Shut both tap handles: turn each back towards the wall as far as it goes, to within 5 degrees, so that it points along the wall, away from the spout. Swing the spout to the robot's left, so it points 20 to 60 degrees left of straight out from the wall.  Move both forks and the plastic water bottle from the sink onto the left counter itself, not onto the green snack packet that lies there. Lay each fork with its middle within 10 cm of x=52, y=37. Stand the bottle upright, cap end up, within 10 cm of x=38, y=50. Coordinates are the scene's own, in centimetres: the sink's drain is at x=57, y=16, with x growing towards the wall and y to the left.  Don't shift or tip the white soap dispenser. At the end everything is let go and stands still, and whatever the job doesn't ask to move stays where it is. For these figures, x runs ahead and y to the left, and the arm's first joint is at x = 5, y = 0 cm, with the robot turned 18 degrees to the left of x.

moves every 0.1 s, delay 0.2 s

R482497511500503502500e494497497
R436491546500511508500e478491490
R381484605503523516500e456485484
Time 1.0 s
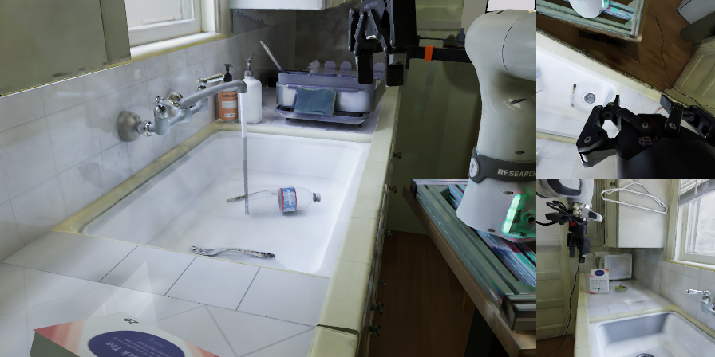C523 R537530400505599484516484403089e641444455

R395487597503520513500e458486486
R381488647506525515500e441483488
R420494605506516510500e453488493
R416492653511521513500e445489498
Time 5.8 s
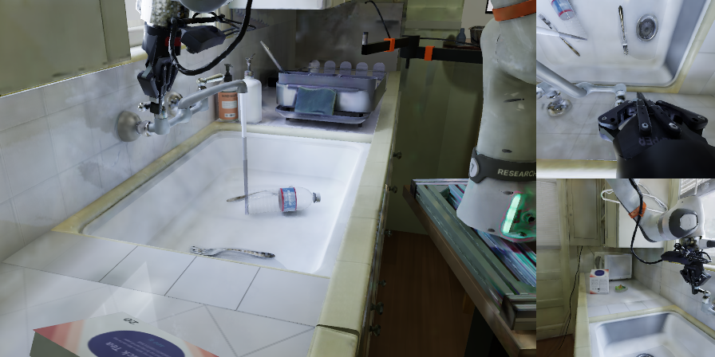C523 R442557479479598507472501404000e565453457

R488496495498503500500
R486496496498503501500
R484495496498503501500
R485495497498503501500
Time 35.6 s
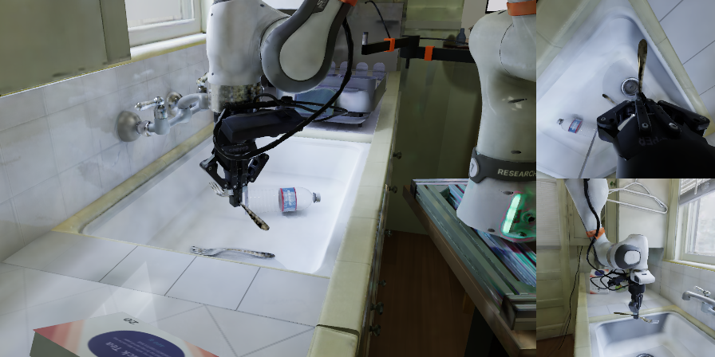C523 R485589434498600500418498442006e574447446

R491498457501480498495
R490500456501480498495
R490500459501480497495
R490501458501480497495
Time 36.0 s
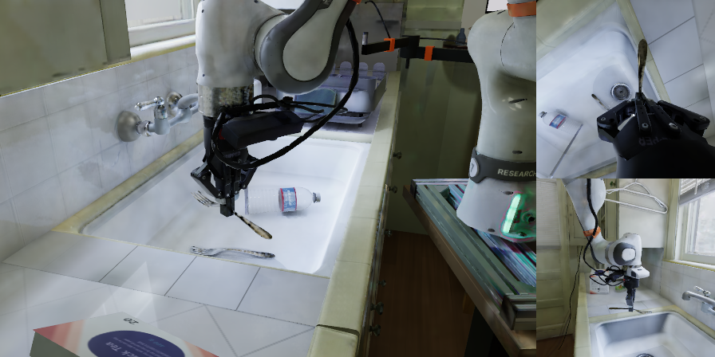C523 R482588422497600499429498430006e572449443

R489502457501479497495
R489502459501480498495
R488504458502480498495
R488505457502480498495
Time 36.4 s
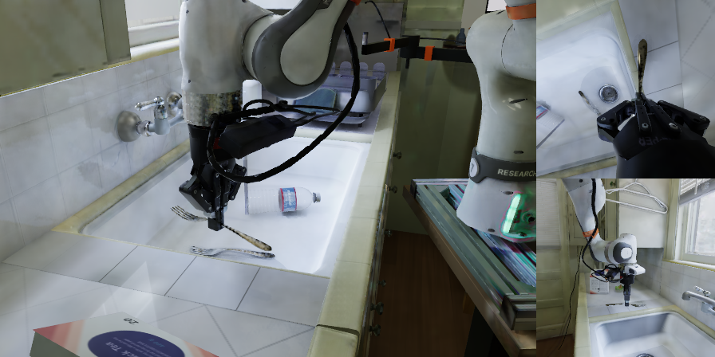C523 R478588408498600499445498417006e568451439

R488506459502481498495
R486511459501482498495
R485515459501484498495
R485518462502486497495
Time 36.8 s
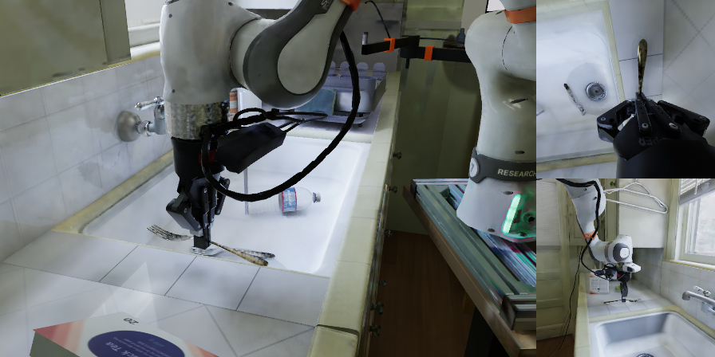C523 R475588397497600499458498409006e564455436

R489520474502490497495
R494521485502494498495
R497519495502496498495
R500515499502497498495
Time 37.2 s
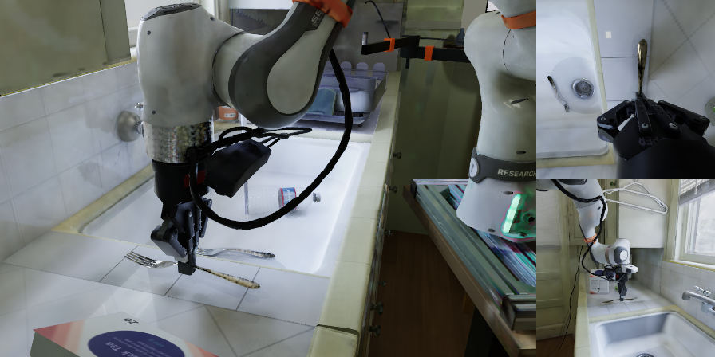C523 R471593388498600499467498406006e559460433

R500511500501497499495
R500508500
R500505500501497500527
R500503500501498500527
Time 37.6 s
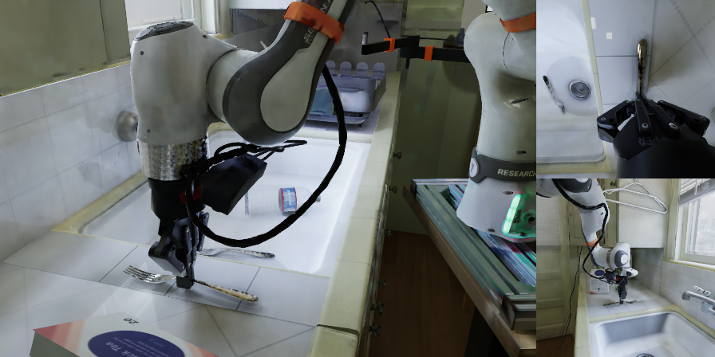C523 R471597387500600499467499405006e556462431

R500502500501498500525
R500501500501498500516
R501502501501498500507
R501502501
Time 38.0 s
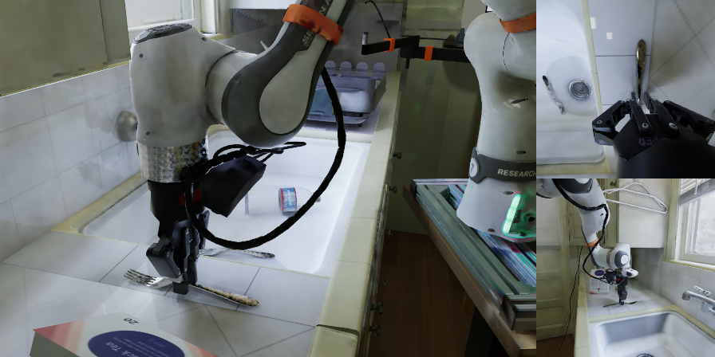C523 R471597387500600499468499405032e556463431

R501502500
hold
hold
hold
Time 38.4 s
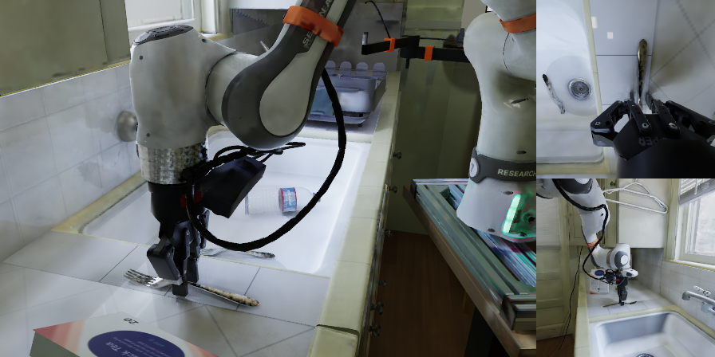C523 R471598387500600500469500405032e556463431

hold
hold
R507481506500500502509
R514463511501500504509
R526460520502500508508
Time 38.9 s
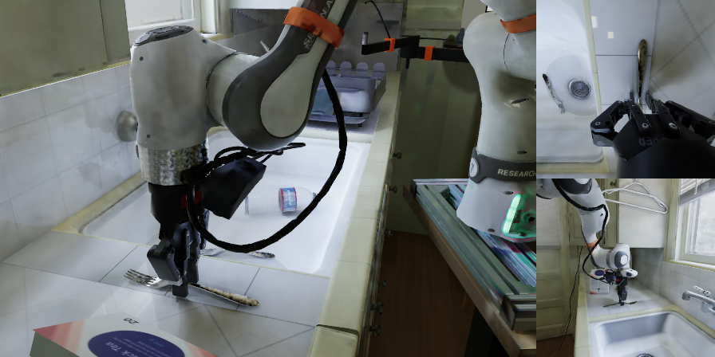C523 R471597387499600500469500405038e558461431

R539462529503500511500
R549471533504501512500
R555479535504502513500
R557483535503503513500
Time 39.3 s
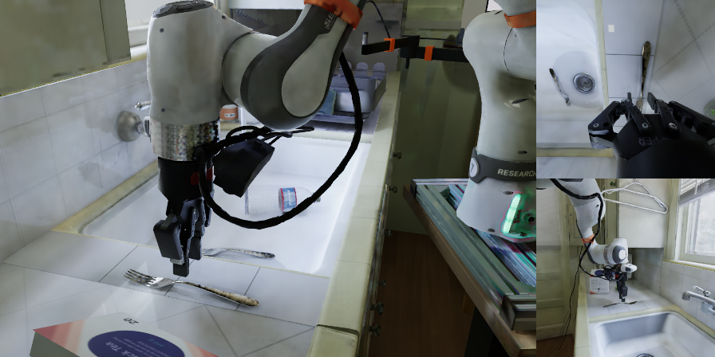C523 R474589392491600503472500404042e565455433

R555485533502503512500
R545487525501503509500
R539487521500503508500
R533488518500503507500
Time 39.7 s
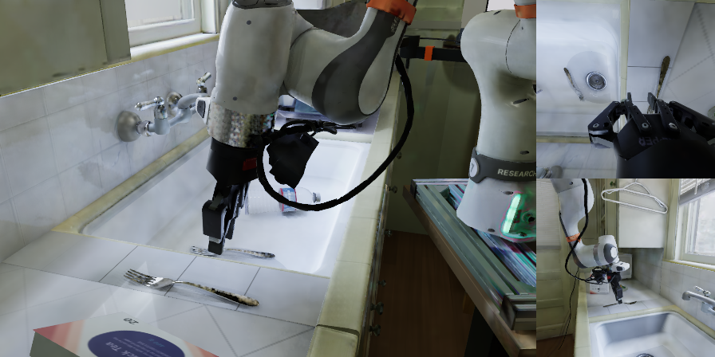C523 R485587402479597508472501404042e575448436

R530489516500503507500
R528490514499503506500
R524491511499502505500
R521491509498502504500
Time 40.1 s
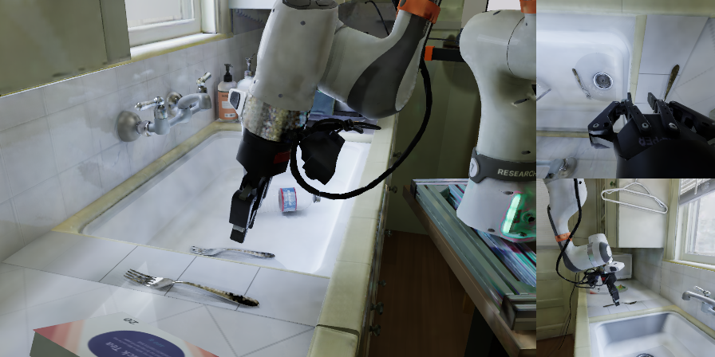C523 R492586406472596510472502404042e582444440

R519491508498502504500
R518491508499503504500
R518492508499503504500
R517492507499503503500
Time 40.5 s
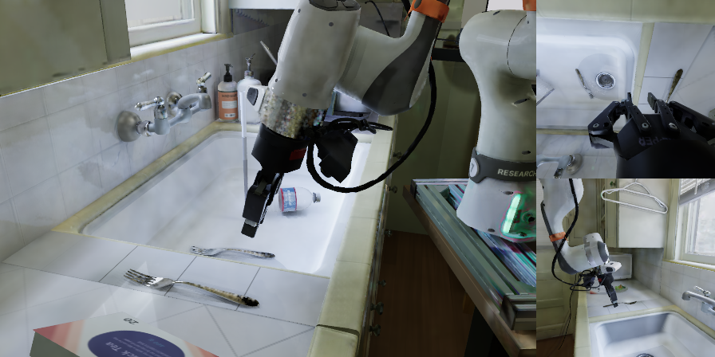C523 R495585409469594511472501404042e585443442

R514493505498502502500
R511493503498502502500
R509493502498502502500
R508494501498503502500
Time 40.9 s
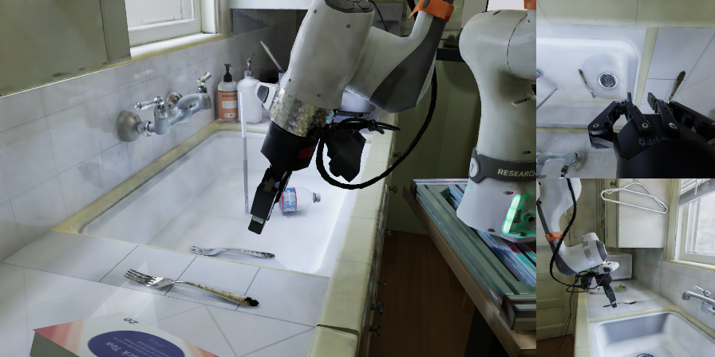C523 R497584410468594511472502404042e586443443

R508494501498503501500
R508495501498502501500
R507495501
R506496501
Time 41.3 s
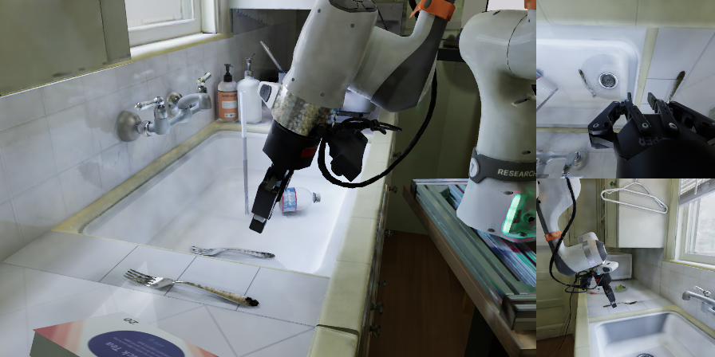C523 R498584410467594511470500404042e588442443

R503497501
hold
hold
R498501501
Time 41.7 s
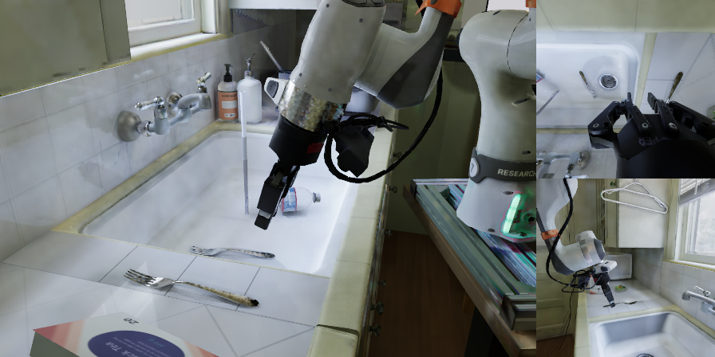C523 R499583410467594510470499405042e589441444

R498502500
R498502500
R499502500
R499502500
R499502500
R499502500
R498502500
R498502500
R498502500
R498501500
R498500500
R498500499
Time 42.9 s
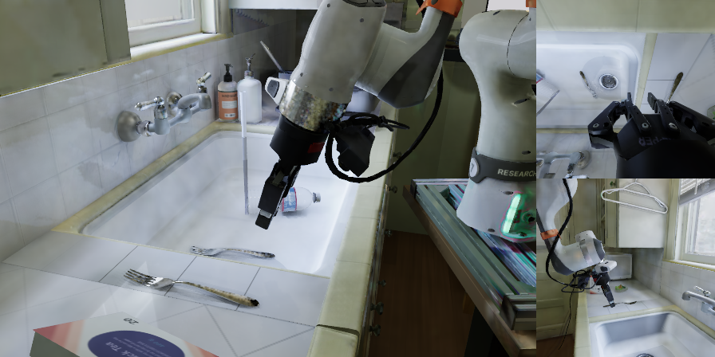C523 R500583410467594510470500405042e590441444

R498500499
R498500499
hold
hold
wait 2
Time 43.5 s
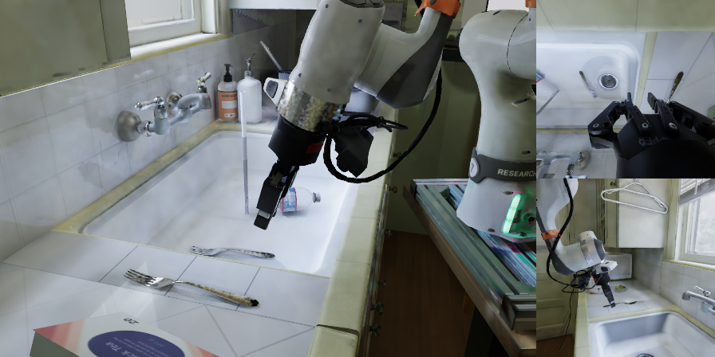C523 R499583410467594510470499405042e589442444

hold
R499501502e499500500
R494505508500500499500e493502499
R488511517501499497500e485505498
R480519528502497495500e474509497
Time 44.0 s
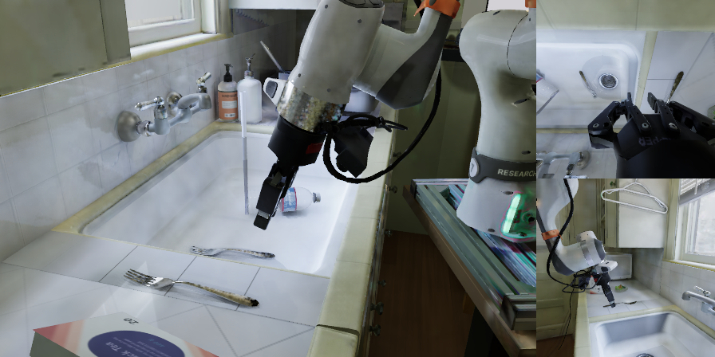C523 R499583411467594510470499405042e588442444

R473528538503496493500e463513498
R469536546502495492500e453518500
R466544553501494491500e446524504
R466551560500494490500e441529510
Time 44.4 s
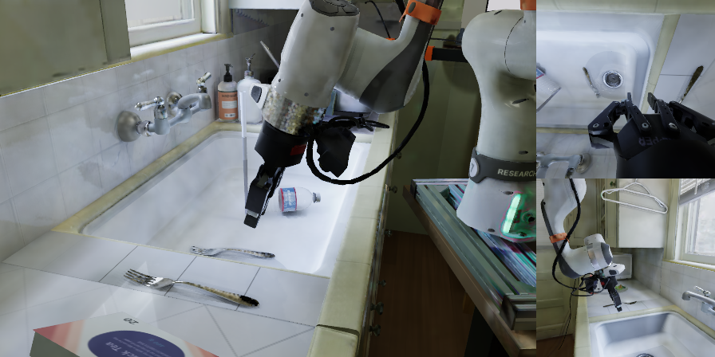C523 R491590424472595512472504404042e579445445

R468556566500493490500e439534518
R471560569499493491500e439539525
R476562571498493492500e443542533
R481562570496494493500e448544538
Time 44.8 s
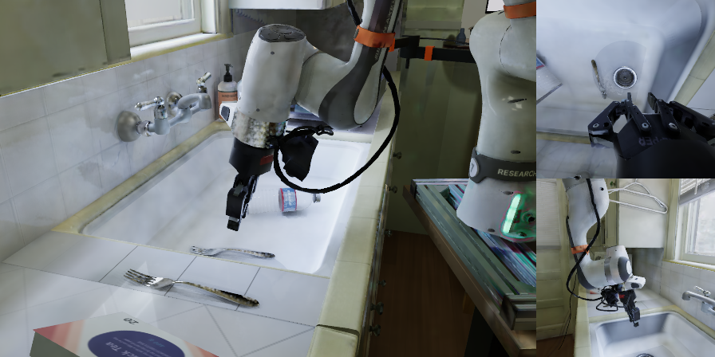C523 R483605446480597512478507403042e564454451

R486561568496494494500e455545542
R491557563496495496500e463544543
R495552555496495497500e471541541
R497544546496496498500e478536536
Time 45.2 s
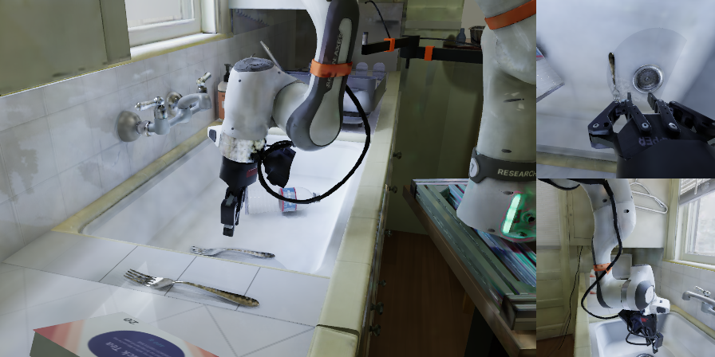C523 R480620467485598508482506402042e553464461

R498535534496497499500e485529528
R498523520497498499500e490520519
R498513507e495511509
R497505499
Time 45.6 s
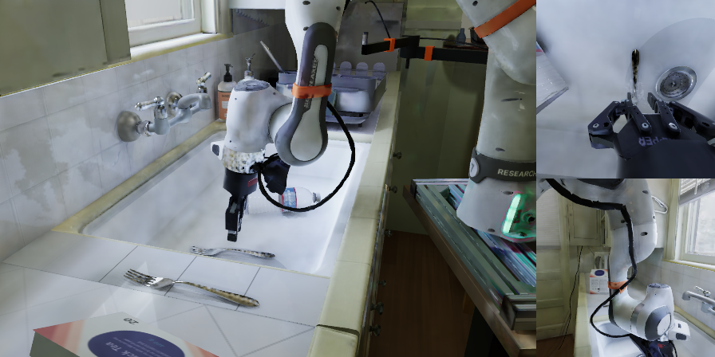C523 R481632481486599505484503401042e547473471

R498500495
R499499495
R501499497
R501500498
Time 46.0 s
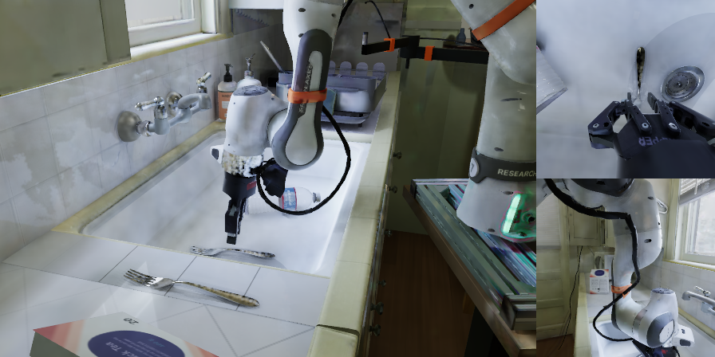C523 R480633481486599504485502401042e546475472

R502500498
R502500498
R503500499
R503500499
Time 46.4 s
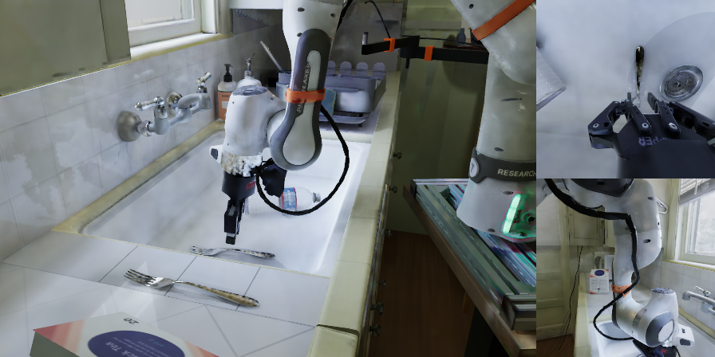C523 R479633481486599504486501401042e546475472

R503500499
R503500499
R503500499
R502499499
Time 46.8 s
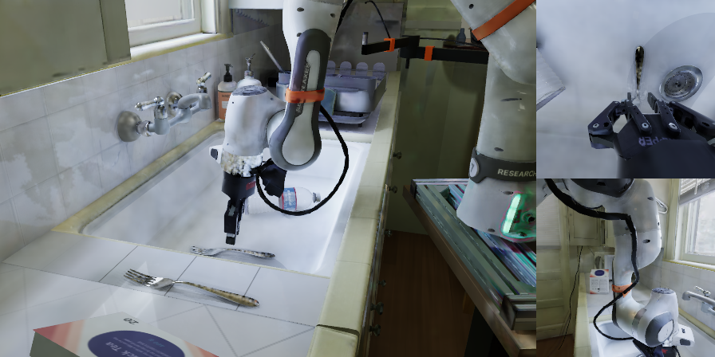C523 R480633481486599503486501401042e546475472

hold
hold
hold
hold
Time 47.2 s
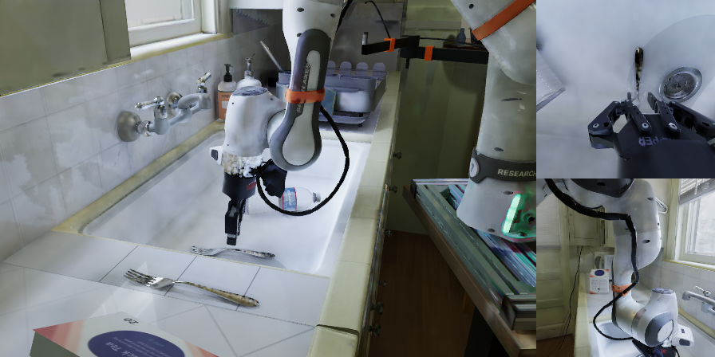C523 R480633480487599504486502401042e546475472

R500498501
R500498501
R500498501
R500498501
R500498501
R500498501
R501499501
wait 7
R499503500500500501491
R498506500500500501491
R497508500500500501493
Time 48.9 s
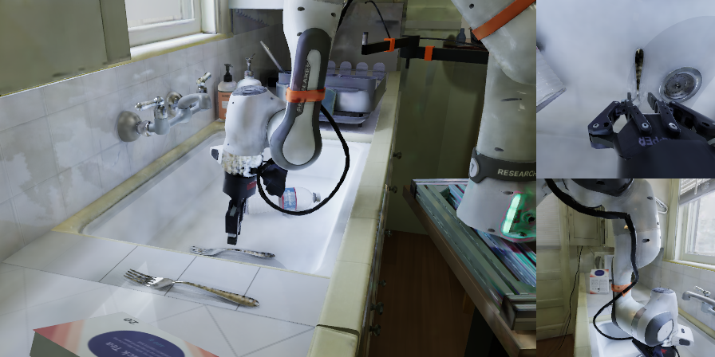C523 R480633481487599504486502401037e546475472

R496511500
R496514499
R495517499
R494519499
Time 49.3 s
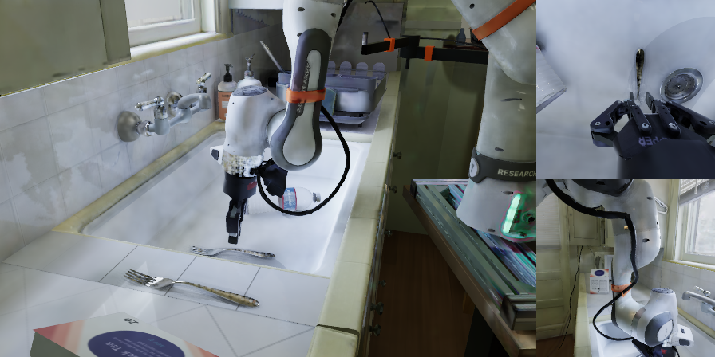C523 R481633481487599504486503401033e546475472

R491520500
R489520500
R488519500
R488519500
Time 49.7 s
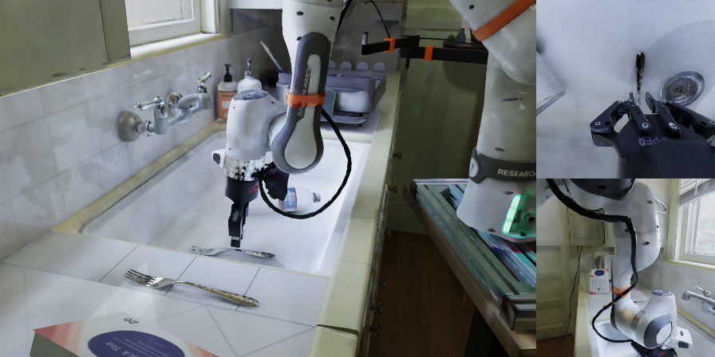C523 R482636481488599504486503401033e545476471

R488519500
R488518500
R488517501
R488516500
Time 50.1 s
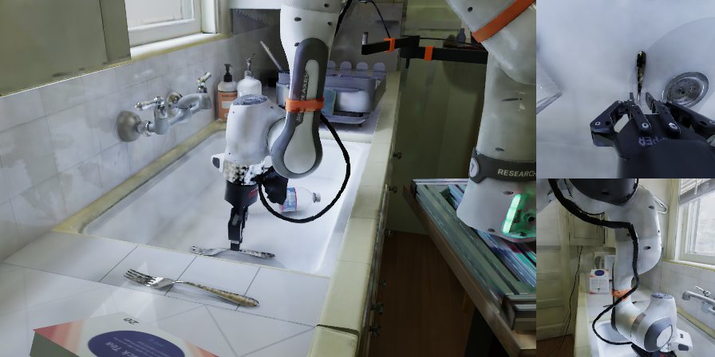C523 R482638481488599504487503401033e544478471

R489516500
R489516500
R489516500
R489516500
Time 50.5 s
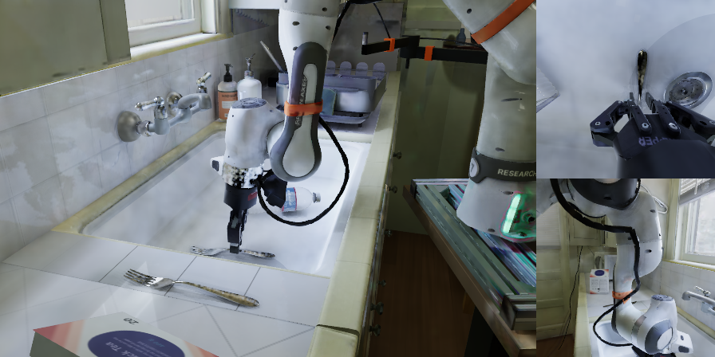C523 R481640481488599504487503401033e543480472

R489516500
R490516500
R490516500
R490516500
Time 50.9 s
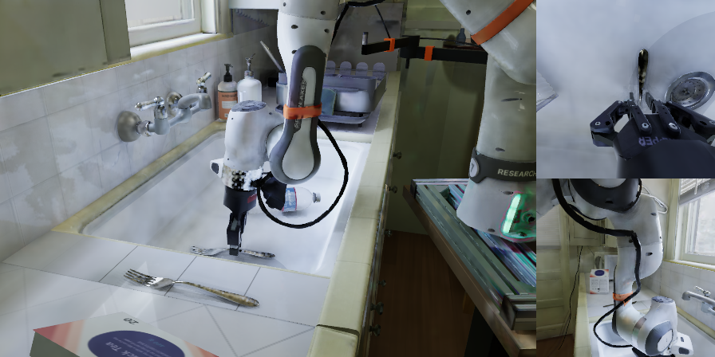C523 R481641481488599504487503401033e542481472

R490515500
R490513499
R490512499
R490511499
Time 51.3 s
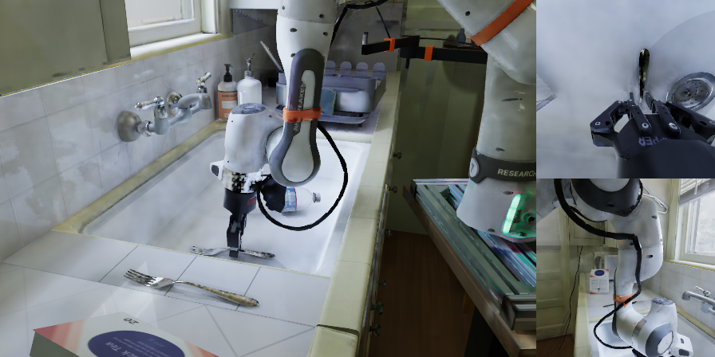C523 R481643481488599504487503401033e541482472

R490511500
R492510500
R495509500
R500500500
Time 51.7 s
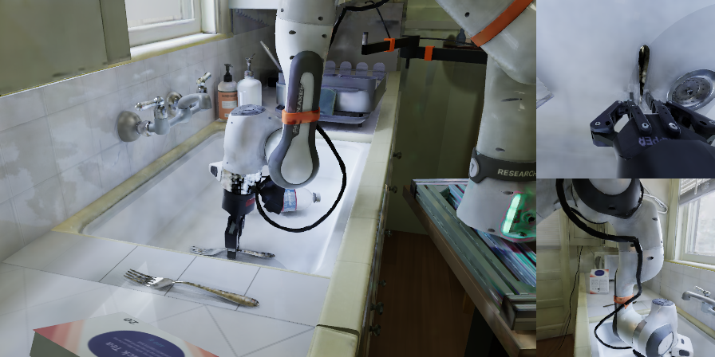C523 R479643481487599504486502401033e541483472

R500500500
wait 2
R500500500500500500487
R500501500500500500487
R500501500500500500470
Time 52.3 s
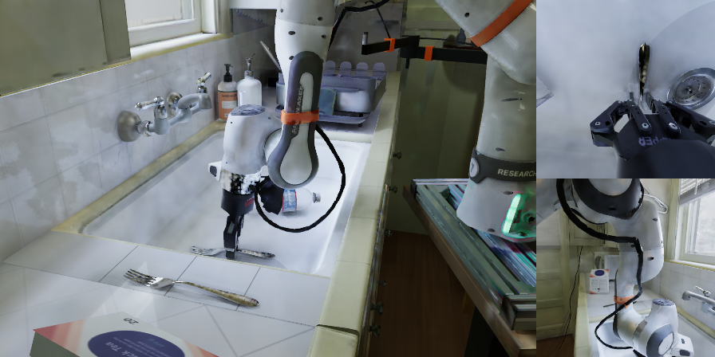C523 R479643481486599504486502401031e541483472

R501500498500500500479
R501501498500500500481
R501501498500500500489
R501501499500500500494
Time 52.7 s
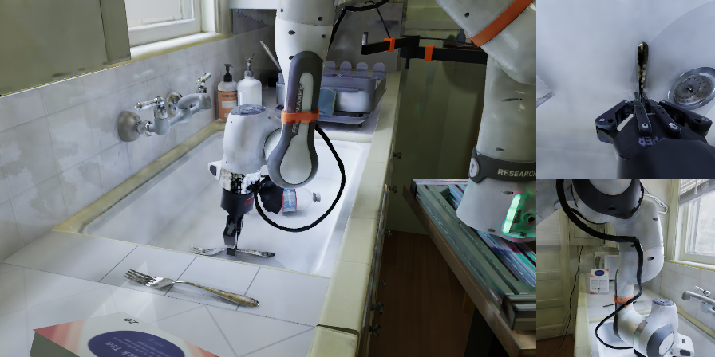C523 R478643482486599504486502401007e541483472

R501501499500500500494
R501501499500500500494
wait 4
R509480490
R516459481499501500494
R520440469499502500494
R521424461499503499494
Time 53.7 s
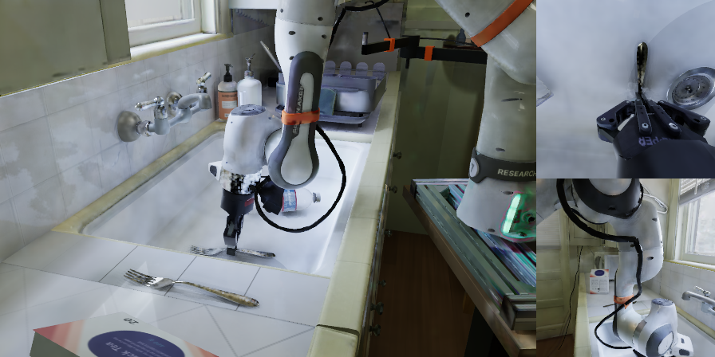C523 R479642480486599504485502401007e542480470

R517436469500503499494
R518437464500503498494
R518439460500504498494
R515454469500503497494
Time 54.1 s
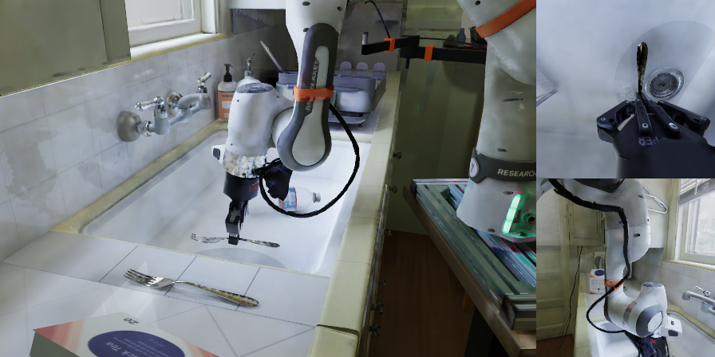C523 R482624468484599503483500402006e550468464

R513466481501502497494
R511479495
R509487502
R507491504
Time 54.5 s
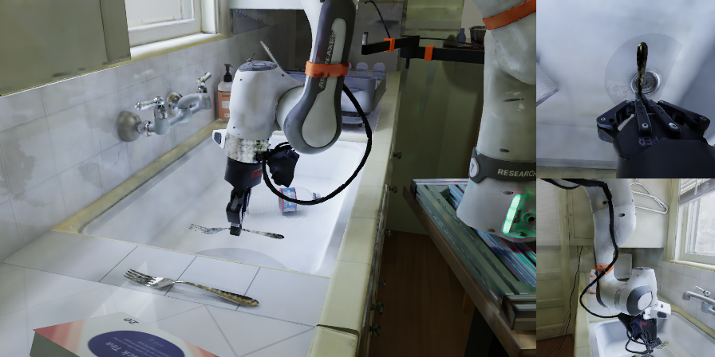C523 R484617460485599503481500402006e555461460

R505491504
R503491504
R502492503
R501494501
